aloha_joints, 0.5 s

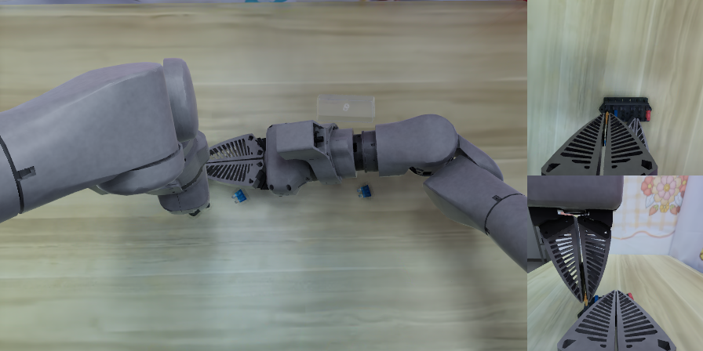R joints -28 -52 -105 -60 72 39 56, 263 -74 47, 18 94 -28, 98 -18 1, 0. L joints -23 -5 125 -76 103 -53 36, 216 -61 56, 0 -1 -100, 100 -3 0, 4. Base. Camera 35 -121 786, 25 -7 -96, -19 -98 2
[-0.396, -0.087, 2.180, -1.327, 1.804, -0.926, 0.628, 0.03, -0.488, -0.900, -1.834, -1.045, 1.259, 0.683, 0.970, 0.00, 0.000, 0.000, 0.000]

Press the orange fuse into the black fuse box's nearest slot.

[-0.386, -0.090, 2.185, -1.320, 1.805, -0.926, 0.621, 0.01, -0.488, -0.901, -1.835, -1.046, 1.258, 0.682, 0.970, 0.00, 0.000, 0.000, 0.000]
